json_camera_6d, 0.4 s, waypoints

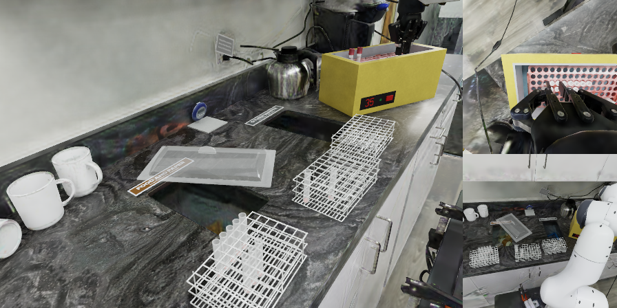R 556 -335 1028, 7 87 48, -93 23 -29, 27. Camera 414, -7 -87 -49
{"arm": {"position": [0.556, -0.335, 1.028], "rotation": [0.362, 0.430, -0.827, -0.930, 0.230, -0.287], "gripper": 0.027}}

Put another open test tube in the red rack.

{"arm": {"position": [0.510, -0.366, 0.942], "rotation": [0.407, 0.426, -0.808, -0.911, 0.254, -0.325], "gripper": 0.027}}
